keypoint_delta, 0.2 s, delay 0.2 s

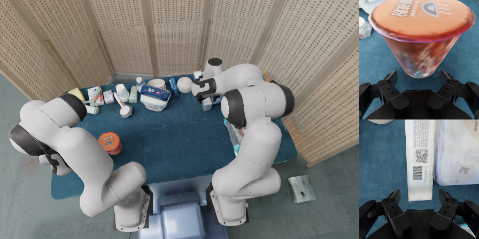R 174 1085 684, 1 100 -5, 98 0 21, 75. L -422 1152 393, 71 63 32, 40 1 -92, 85. Camera 1173, 0 89 46, 100 0 0

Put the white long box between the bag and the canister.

R500533500504500502496500500 L457444512483517465505516482
